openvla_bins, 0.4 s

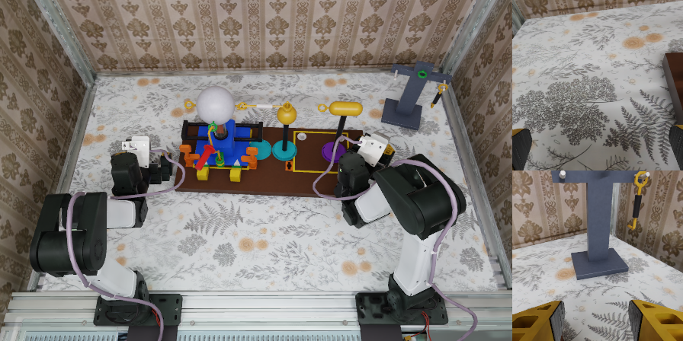R 315 -68 1010, 56 -67 49, 83 46 -32, 43. L -299 -39 1050, -7 -57 82, 100 -1 8, 93. Camera 959, -3 -50 -87

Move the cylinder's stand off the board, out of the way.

96 143 125 121 116 109 119 128 128 128 128 128 128 255
